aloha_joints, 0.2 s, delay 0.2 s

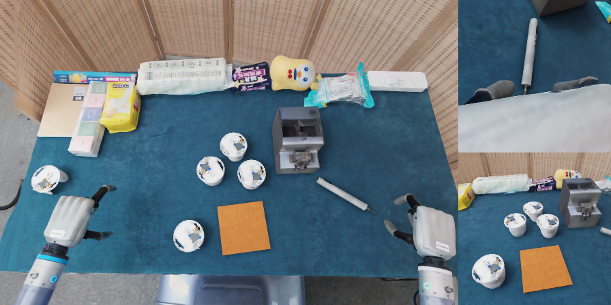R joints 7 -75 7 -98 -72 83 -16, 344 -390 138, 47 40 -79, 87 -34 35, 45, tips -1 89 130, -9 128 147, -13 82 82, -29 80 72, -47 77 73. L joints -5 -65 2 -109 88 82 23, 280 340 157, 31 -41 -86, 94 2 33, 100, tips -1 63 147, 9 156 153, 20 77 85, 31 83 75, 48 83 70. Camera 215 17 829, 35 5 -94, 9 -100 -1
[-0.082, -1.141, 0.043, -1.897, 1.534, 1.427, 0.393, 1.00, -0.001, 0.063, 0.147, 0.009, 0.156, 0.153, 0.020, 0.077, 0.085, 0.031, 0.083, 0.075, 0.048, 0.083, 0.070, 0.121, -1.305, 0.125, -1.710, -1.252, 1.456, -0.287, 0.44, -0.001, 0.089, 0.130, -0.009, 0.128, 0.147, -0.013, 0.082, 0.082, -0.029, 0.080, 0.072, -0.047, 0.077, 0.073]

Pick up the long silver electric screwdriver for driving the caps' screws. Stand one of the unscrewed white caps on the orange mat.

[-0.243, -1.160, -0.015, -1.963, 1.376, 1.276, 0.434, 1.00, -0.001, 0.063, 0.147, 0.009, 0.156, 0.153, 0.020, 0.077, 0.085, 0.031, 0.083, 0.075, 0.048, 0.083, 0.070, 0.210, -1.327, 0.175, -1.831, -1.034, 1.405, -0.544, 0.32, 0.000, 0.093, 0.126, -0.010, 0.123, 0.146, -0.013, 0.082, 0.082, -0.029, 0.080, 0.072, -0.047, 0.077, 0.073]
